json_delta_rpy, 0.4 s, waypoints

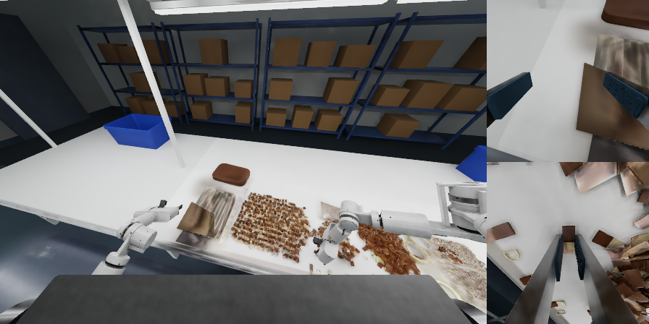R 311 -395 12, 0 0 -100, 81 -58 0, 14. L 509 415 129, 73 2 -69, 0 -100 -3, 94. Base. Camera 59 1 830, 78 0 -63, 0 -100 0

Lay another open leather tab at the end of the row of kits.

{"right": {"position": {"x": -6.4, "y": -6.6, "z": 24.4}, "rotation": {"roll": 0.6, "pitch": -0.2, "yaw": -7.0}, "grip": 0.09}, "left": {"position": {"x": -0.2, "y": 0.2, "z": 0.1}}, "base": {"forward": 0.0, "left": 0.0, "turn_left": 0.1}}
